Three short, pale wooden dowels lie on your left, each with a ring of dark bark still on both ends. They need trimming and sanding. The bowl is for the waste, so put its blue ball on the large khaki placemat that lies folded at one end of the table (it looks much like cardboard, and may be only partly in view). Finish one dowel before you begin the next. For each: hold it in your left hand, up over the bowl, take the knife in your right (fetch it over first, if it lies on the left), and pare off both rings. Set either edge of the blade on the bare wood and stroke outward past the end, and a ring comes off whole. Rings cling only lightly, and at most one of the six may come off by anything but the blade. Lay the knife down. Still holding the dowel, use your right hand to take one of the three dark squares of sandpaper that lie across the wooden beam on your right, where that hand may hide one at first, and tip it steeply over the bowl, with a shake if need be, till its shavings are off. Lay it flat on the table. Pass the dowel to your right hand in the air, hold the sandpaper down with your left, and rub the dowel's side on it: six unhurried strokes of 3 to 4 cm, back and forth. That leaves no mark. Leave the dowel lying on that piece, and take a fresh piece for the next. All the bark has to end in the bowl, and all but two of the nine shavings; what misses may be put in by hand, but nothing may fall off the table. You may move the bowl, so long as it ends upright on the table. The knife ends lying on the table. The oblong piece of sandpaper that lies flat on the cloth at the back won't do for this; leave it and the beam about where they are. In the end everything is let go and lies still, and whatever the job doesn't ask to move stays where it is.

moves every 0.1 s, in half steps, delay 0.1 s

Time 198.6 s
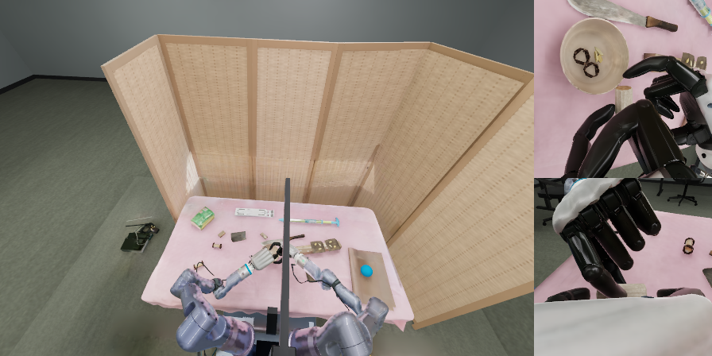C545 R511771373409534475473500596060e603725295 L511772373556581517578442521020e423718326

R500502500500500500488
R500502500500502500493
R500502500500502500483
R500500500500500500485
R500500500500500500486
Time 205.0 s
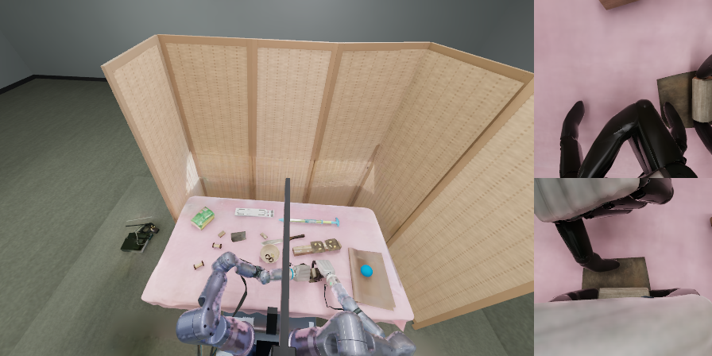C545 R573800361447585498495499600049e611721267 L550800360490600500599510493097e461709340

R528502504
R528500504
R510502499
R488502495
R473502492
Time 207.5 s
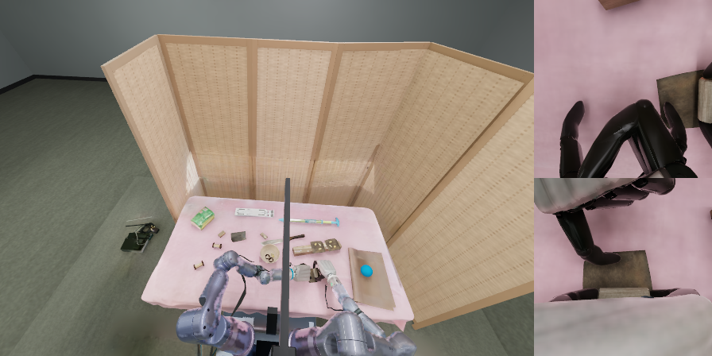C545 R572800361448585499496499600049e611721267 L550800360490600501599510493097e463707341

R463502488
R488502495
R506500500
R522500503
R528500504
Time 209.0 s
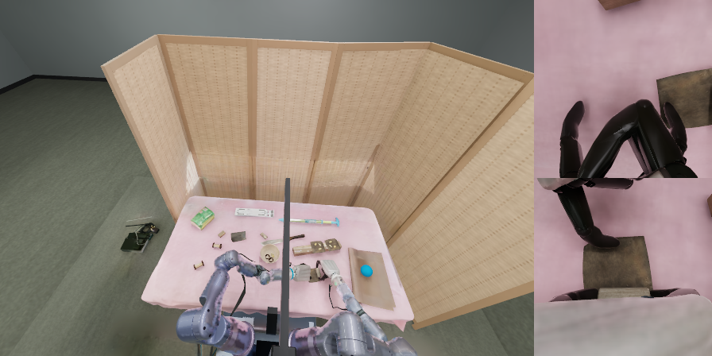C545 R578800362447585498495499600049e610721265 L550799360490600501599510493097e465706341

R500504496
R500504496
R500504498
R500504498
R500504498
R500504498
R500504496
R500504496
R500504498
R500502498e515486515 L498502498
R500498498e517482517 L498504498
R490500495 L498504498
R480502493 L498502498
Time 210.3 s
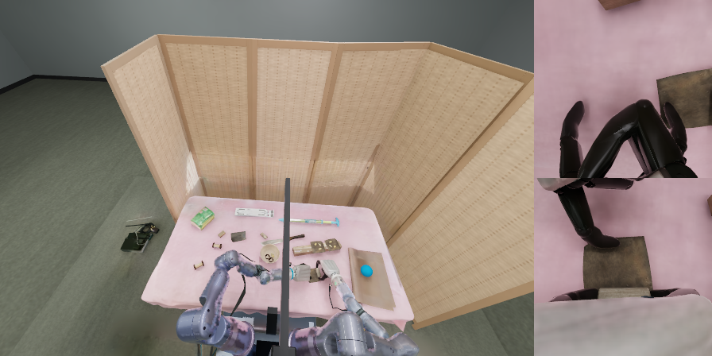C545 R578800361448585498495499600049e612720267 L550800360490600501599510492097e465706341

R471502492 L498502498
R467502490 L498502498
R469502490 L498502498
R469502490 L498502498
R469502492 L498502498
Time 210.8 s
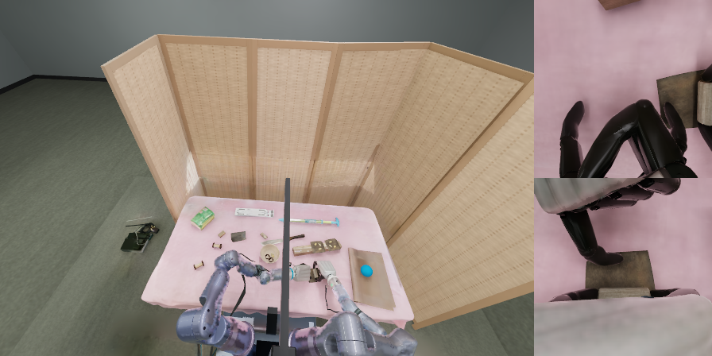C545 R572800360448585499496499600049e613719269 L550800360490600501599510493097e465706341

R465502490 L498502498
R486502495 L498502498
R504500498 L498502498
R522500503 L498502498
R528500504 L498502498
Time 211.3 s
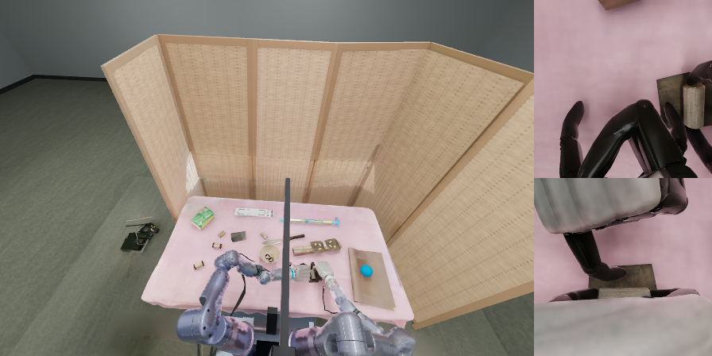C545 R572800360447585498495500600049e613719269 L550800360490600501599510493097e465706341

R526500504 L498502498
R524502502 L498502498
R524500502 L498502498
R524500504 L498502498
R506502500 L498502498
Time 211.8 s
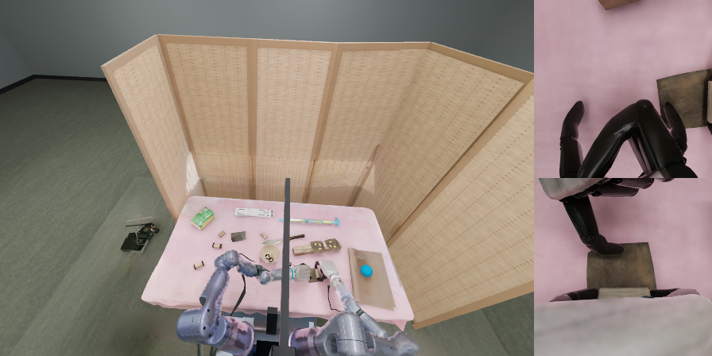C545 R578800361447585498495499600049e613719267 L550800360490600501599510493097e465705341

R484502495 L498502498e508492501
R469502492e509492519 L498502498e508492501
R467502490
R473502492 L498502498
R471502492 L498502498
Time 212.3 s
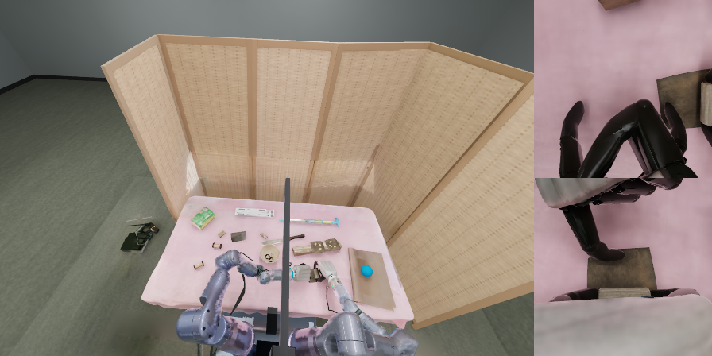C545 R573800360448585498495499600049e613718269 L550800360490599501599510492097e466705341

R469502492 L498502498
R463502490 L498502498
R486500495 L498502498
R504500500 L498502498
R522500503 L498502498
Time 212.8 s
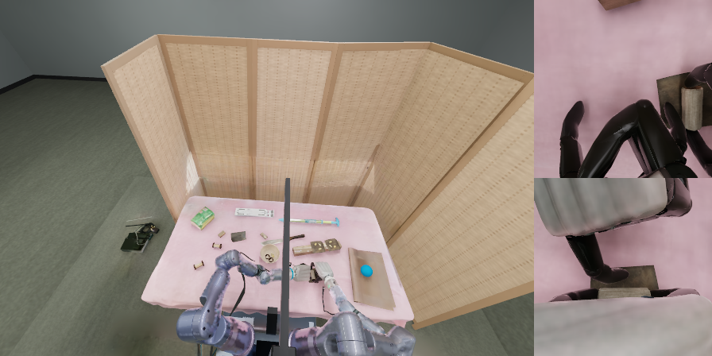C545 R569800359447585498495500600049e613719269 L550800360490599501599510492097e466705341

R528500504 L498502498
R526502504 L498502498
R524502504 L498502498
R524500502 L498502498
R524500502 L498502498
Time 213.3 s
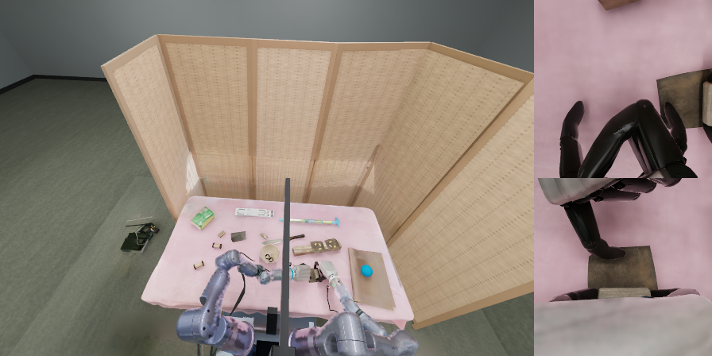C545 R576800360447585498495500600049e613718268 L550800360490599501599510492097e466705341

R506500500 L498502498
R484502495 L498502498
R472502494 L498502498
R469502492 L498502498
R469502492 L498502498
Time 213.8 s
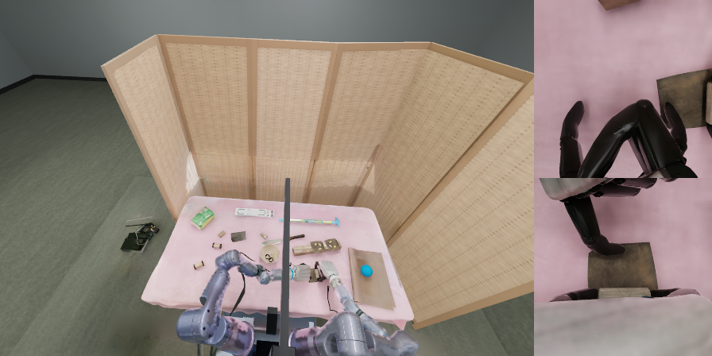C545 R574800360448585499495499600049e613718268 L550800360490599501599510492098e466704341

R469502492 L498502498e508494501
R469500492 L498502498e510492501
R461502489
R484502493
R506500500e504494504
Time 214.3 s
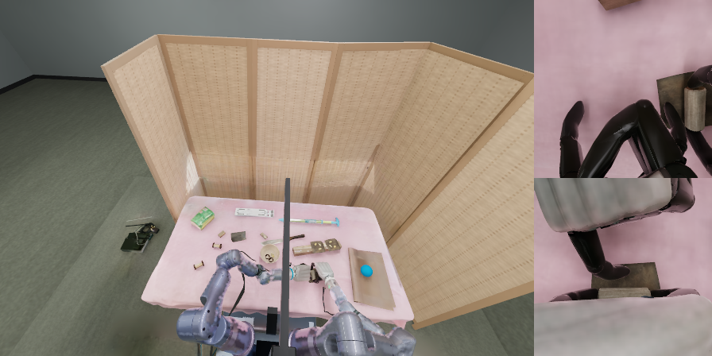C545 R569800358447585498495499600049e613718269 L550800360490599501599510492098e467704341

R520500503e506492502
R524502502
R520500503
R514500501
R510500501498502498514
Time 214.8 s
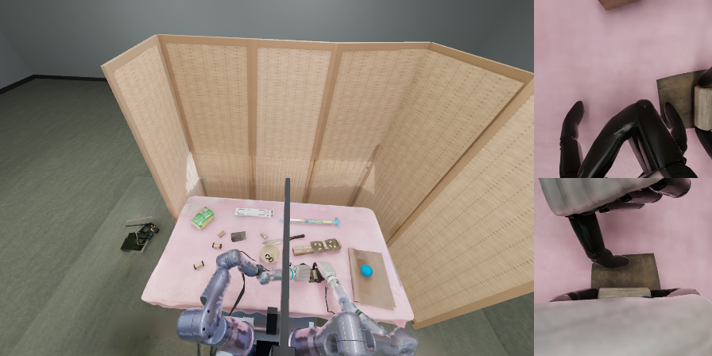C545 R573800359447585498495499600049e614718269 L550800360490599501599510492098e467704341

R504500500498500500509
R500498500500500502517e500502494
R502498498500500498514
R498498498500500500508
hold
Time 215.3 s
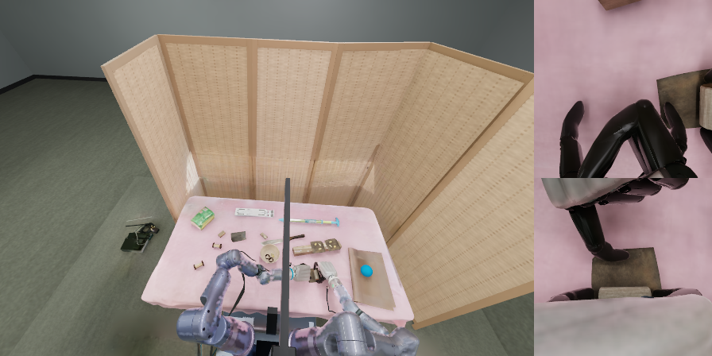C545 R574800359447585497495500600059e614717269 L550800360490599501599510492098e467703342

hold
hold
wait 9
R500484500 L498486498
R500466500 L498468498
R493438514500500496500 L490428501500496498500
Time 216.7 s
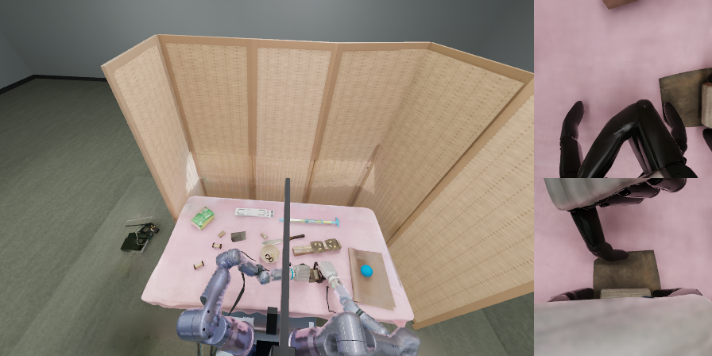C545 R574797359447585498495500600059e616714273 L548798359488599501599512492098e466699343

R486422527499498492500 L482396507502490496500
R464442562503496484496 L443414516502472496496
R450474591502494476500 L407446518504460496500
R431490605502492474500 L379476516502450498494
R431498611504490472500 L373486518504446496495
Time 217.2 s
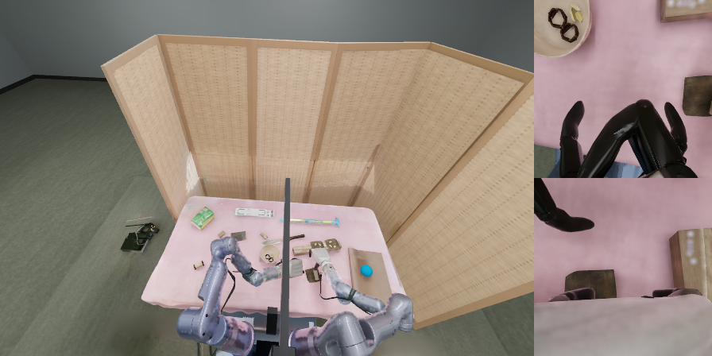C545 R564785377464593497490499600059e613704298 L530782360489599499598511517097e462687346

R429500611504490470492 L369494519504442496493
R431500611504492470492e392484621 L369496517504440496495
R429500611504490472493e381482604 L371496514504438496493
R433500611504490468500 L371494514504438498495
R444514588502492476500 L369494515504436498493
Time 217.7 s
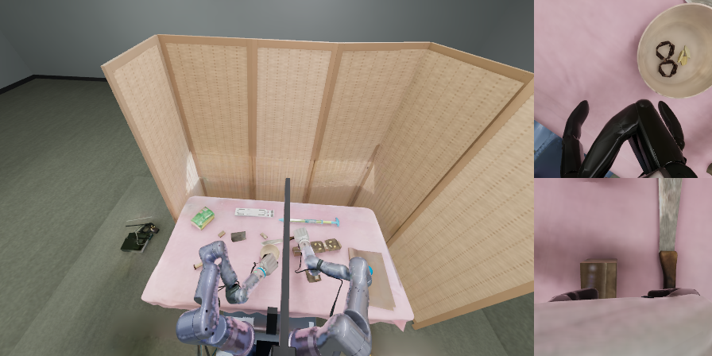C545 R547785409494600500480499598049e587704327 L492782365492600497572508568081e448697345

R450528565501494484500 L371496514506436496495
R476540534499496490500 L371496512506436496493
R485538509 L369496513504436498495
R496524500 L369494515504436498494
R498508500 L367492517506436498495
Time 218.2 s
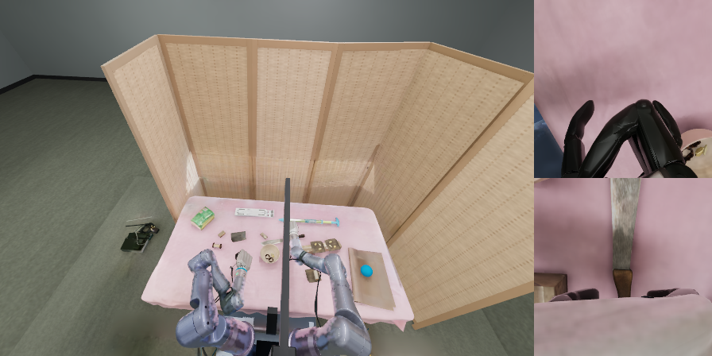C545 R542793415500600499478500598049e572707331 L459783367497600496525505597068e435705340

L363492519506436500493
L363494517506438500495
L365492517506440498494
L365494517504442498495
L367494517504446500493
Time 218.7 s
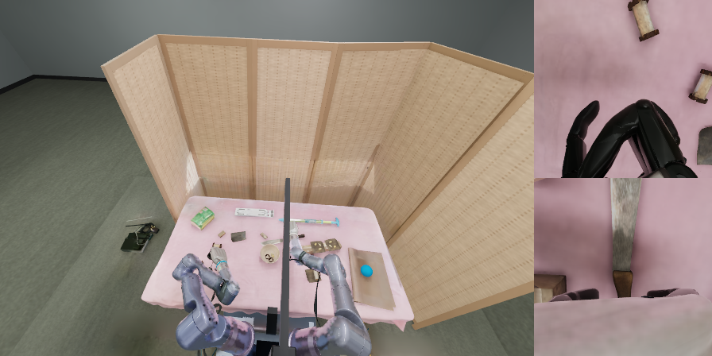C545 R542793415500600500478500598049e572708331 L428783370499600497477502597056e423704335

L373494514506450500500
L407516512504464500500
L439538510502476500500
L476546504502490498500
L494538500
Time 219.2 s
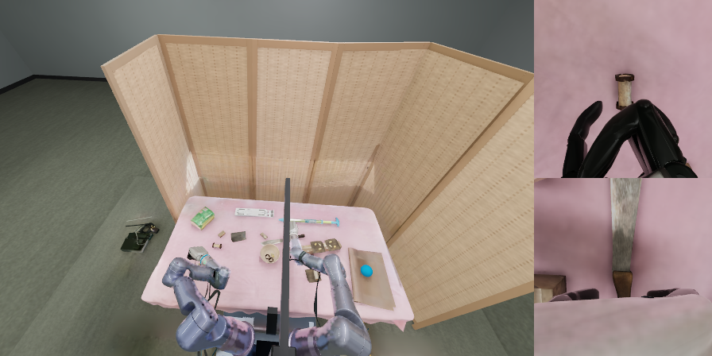C545 R542793415500600500478500598049e572708331 L407789372500600499451501587051e416703331

L500520502
hold
L498496502
L500496502
L500496502
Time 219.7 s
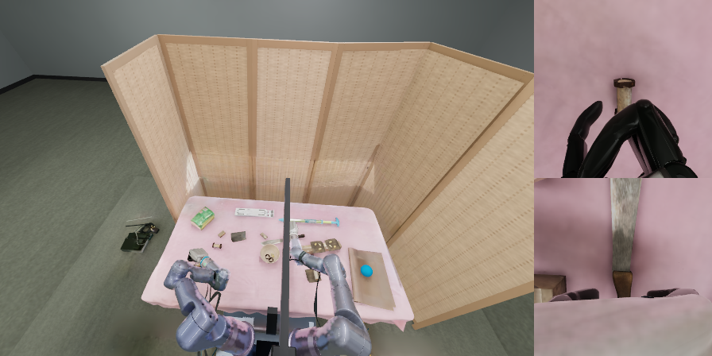C545 R542793415500600500478500598049e572708331 L407792372500600499452501587051e417706330

L500496502
hold
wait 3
R502512500500500500495 L500510502
R502524500500500498495 L498522504
R502534498500500498495 L500534500500498500494
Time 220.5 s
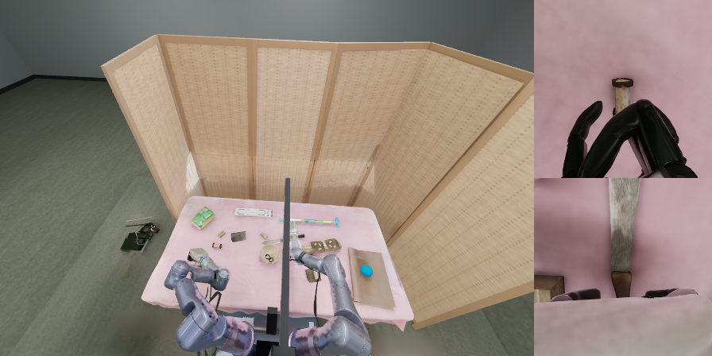C545 R542796415500600500478500598043e570710330 L407794373500600500451500587049e418708330

R500536498 L502538498500498500494
R500532498 L502534498
R502528498 L502528498
R500516500500498500489 L500516500498500500488
R500506500500498500489 L502508500498500500488
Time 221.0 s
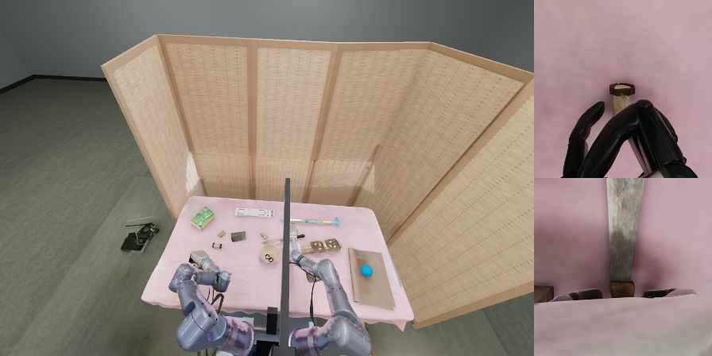C545 R542802415500600500478500597033e566715328 L407800373500600500450500587037e420712329

R502500500500500500488 L500502500500500500487
R504502500500502500492 L502502500500500500491
R502502500500500500481 L502502500500500500478
R502502500500500500481 L502502498500500500481
R502502498500500500481 L500502500500500500484
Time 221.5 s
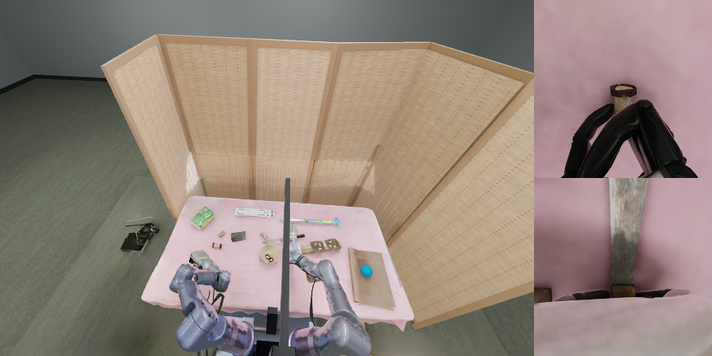C545 R542802415500600500477500597024e566715328 L407800373500600500450500587021e421713329

L500502500500502500484
L500502500500502500484
hold
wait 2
R500496500 L502484498
R500490500 L502464498
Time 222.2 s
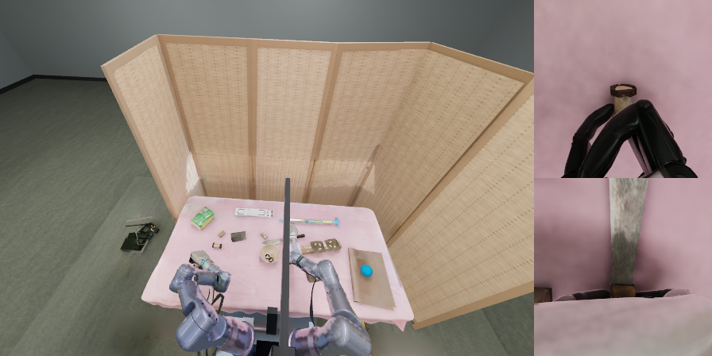C545 R542802415500600500477500597024e568714328 L408799372501600499451501587021e420710330

R500474500502500500490 L516438507502508502490
R500460504506500500490 L537424512502520502490
R505442508508500501490 L581444517502542500490
R502432506508500501490 L610462521502558502490
R510432499512500501490 L629474518502566502490
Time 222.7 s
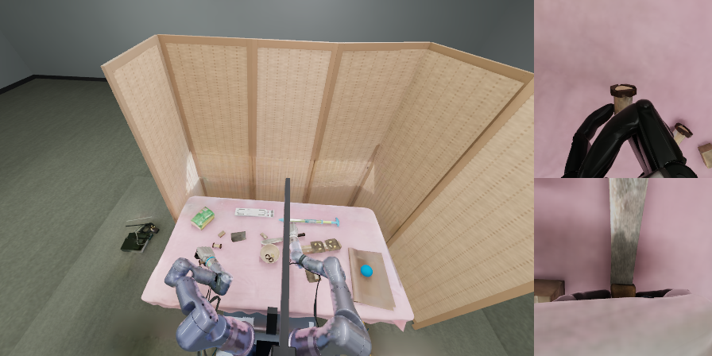C545 R542791414499600504477496597024e576710329 L427787375501600499483501599021e420703334

R513438489514500503490 L630474520502568502490
R523454476516500503490 L629478518502570500490
R528464466518500503490 L630476522502570500490
R535484452518500501490e550512473 L630474522502570502490
R537494448520498503490e546522465 L632472521502570500490
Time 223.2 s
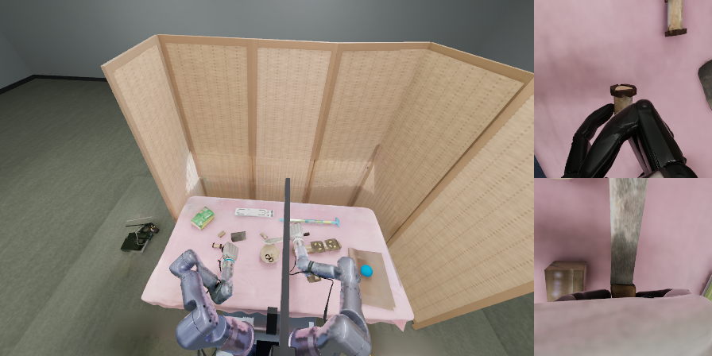C545 R548784404495598517477482596024e587709325 L461782379500600499544501590021e427696340

R533500446518498503490 L630474520502568500490
R529500448518498501490 L630476522504568502490
R505500456516498501490 L632482523504568502490
R489500461512498501490 L632486523502566502490
R466494472508498503490 L622490520502562502490
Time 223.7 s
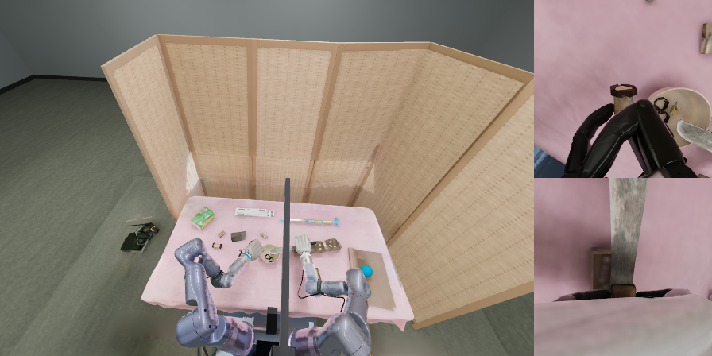C545 R552785392493596528477471593024e593716318 L495779382500600498587500549021e434686345

R459494481 L612494521504558500490
R453492487 L577496517504540502490
R455492493 L549496511506526502490
R468492498 L524496504504512500490
R478492501 L508496505
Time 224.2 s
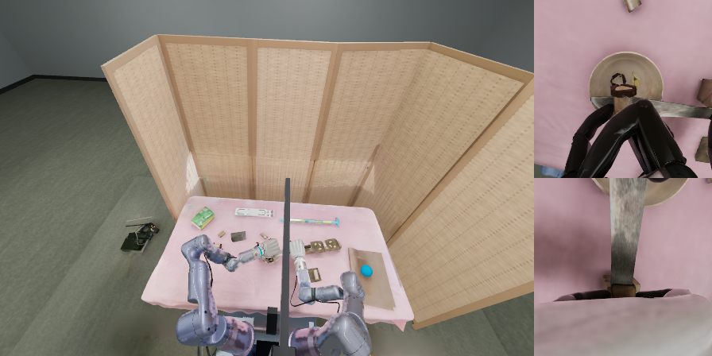C545 R543785388493595529477470593024e589720317 L509779385500600500597500525021e438683346

R492492503 L502496504
R496492504 L502496504
R498492504 L502496506
R496494504 L502496506
R498494504 L502496504
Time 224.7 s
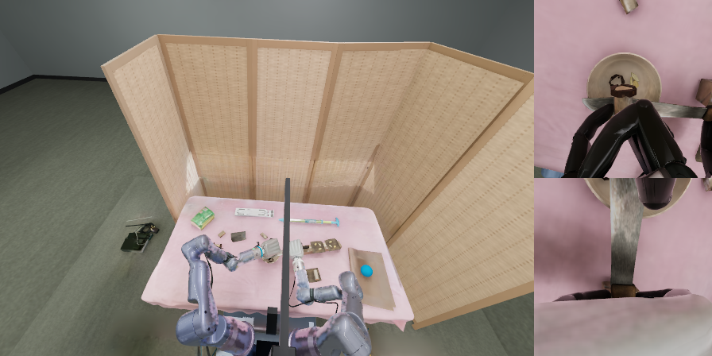C545 R542785388493595529477470593024e588720317 L509779385500600500597500525021e438683346

R498492504 L502498502
R498494504
R498496504
hold
hold
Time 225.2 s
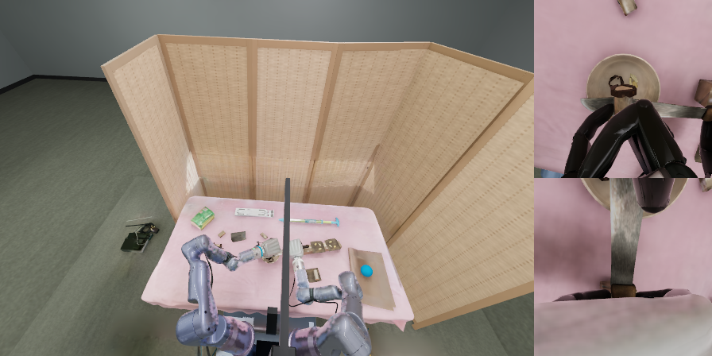C545 R542784389492595530477469592024e588720317 L510778385500600501597500525021e438683346

hold
R500492504502498500490
R500486506504498500490
R499484508504498500490
R497484510504496502490
R497488516
R495494518
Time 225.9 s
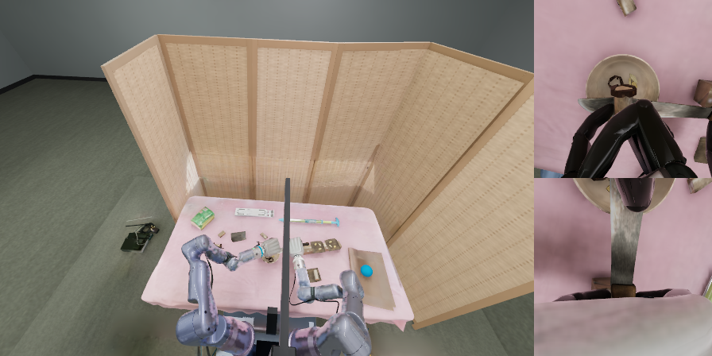C545 R542781391491594532475466591024e588718318 L510778386500600501597499525021e438683346

R493496520
R493498520
R493496520
R495494520
R497502512490500497490 L500500502
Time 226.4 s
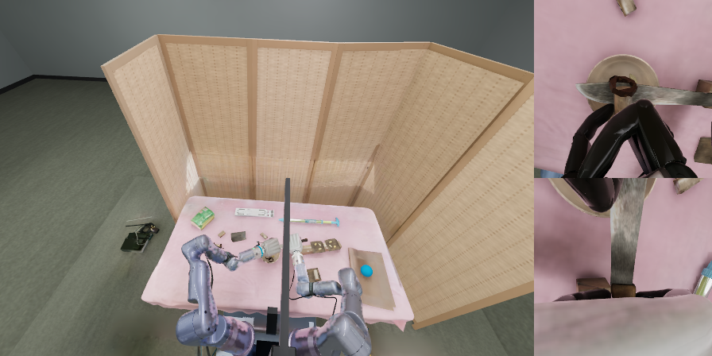C545 R540780396491594533474466591024e587715321 L510778386500600501597500525021e438683346

R500510504482502493490 L498500504
R496512506463500490490 L497498512
R495510510447500487490 L495498518
R493498516439502488490 L495498518
R491496513435502488490 L495498516
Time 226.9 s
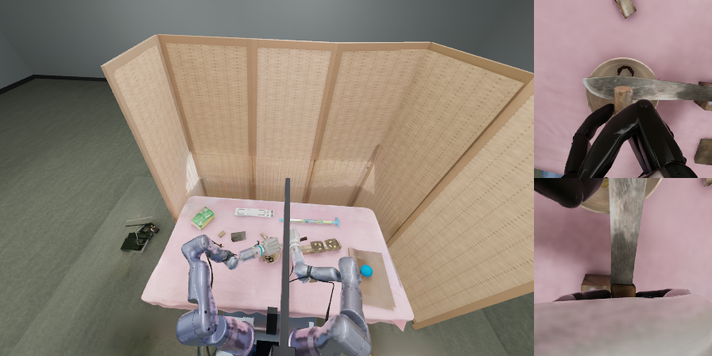C545 R540782399506600492473509596024e583701330 L509779388500600500597500525021e438683346

R490488507453504493490 L497498510
R488484499470504500490 L498496506
R495488488486502501490 L500496502
R503490486 L498498504
R507496480 L498498504
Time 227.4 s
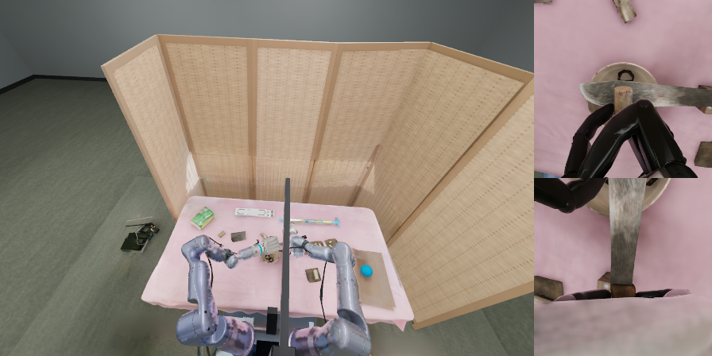C545 R539779398508596474474527593024e577688335 L509779388500600500597500525021e438683346

R507500480 L498498504
R509500479
R509498479
R509496479
R507494482
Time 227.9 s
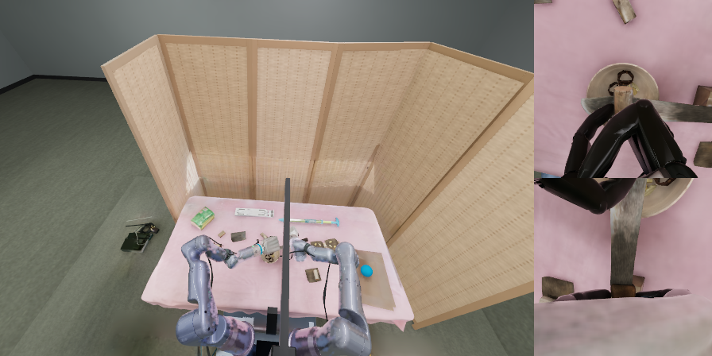C545 R541779393508596474474527593024e580687335 L509778388500600500597500525021e438683346

R505496490
R502498498
hold
hold
hold
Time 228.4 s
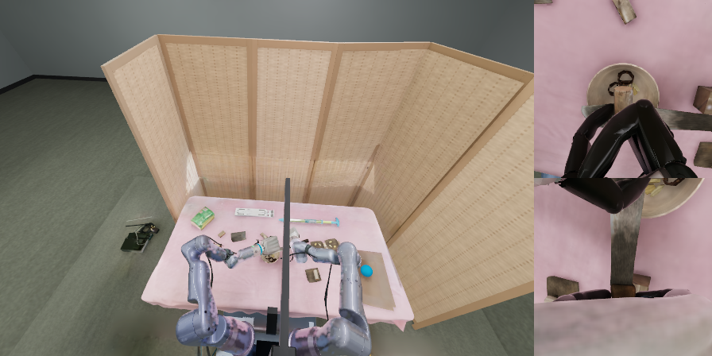C545 R541778392508596474474527593024e581688334 L509778389500600500597500525021e437683346

hold
R499508512504500502490 L492490499
R498516524510502505490 L486482497
R500516558523504511490 L463480484503500488490
R504512588533504514490 L442480474504500476490
R506514592533504512490 L415490461508500465490
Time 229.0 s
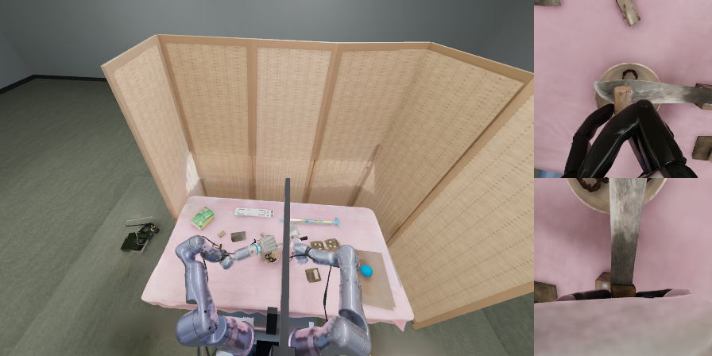C545 R541780404500599489476510597024e580695333 L502774386509600502596491526021e429685342

R503524578529504510490 L407492456513502457490
R499556542516502507490 L399498450513502455490
R499584512 L404496448513502455490
R494586496 L419496455511500461490
R496574494 L433498460510500465490
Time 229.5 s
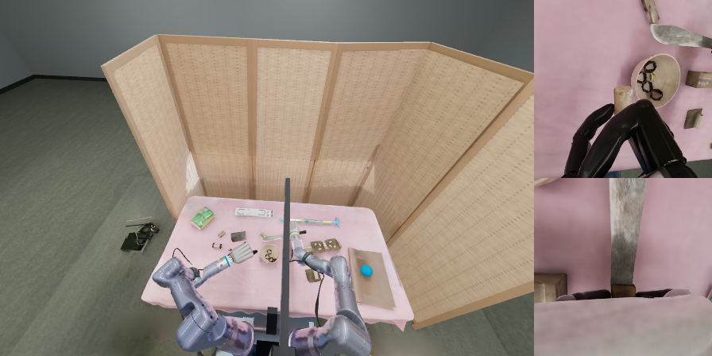C545 R542794415494600503479496598024e576711329 L477772376546588512585453523021e412702328

R498552494 L458498473506500476490
R498536494 L475500480505502486490
R498516498500498500514 L491500489502502494490
R496504498500498500511 L500502494
R498500498500500500519 L506502496
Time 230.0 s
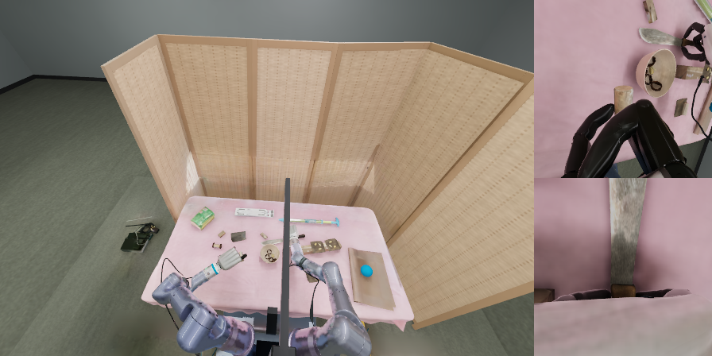C545 R542801415494600502478496597024e570717326 L470771373556581516578442521021e411712320

R500498498500500500514
R500500498500500500508e498490506
Re496492506
hold
hold
